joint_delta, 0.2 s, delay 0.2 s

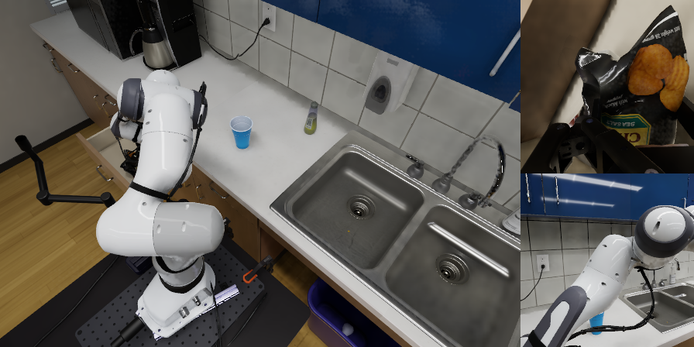R joints 44 65 26 -94 13 157 106, 194 644 89, -38 29 -88, 86 47 -21, 71. Camera -82 -357 1137, 45 42 -79, 68 -73 0

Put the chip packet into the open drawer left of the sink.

R508558500549494524473499
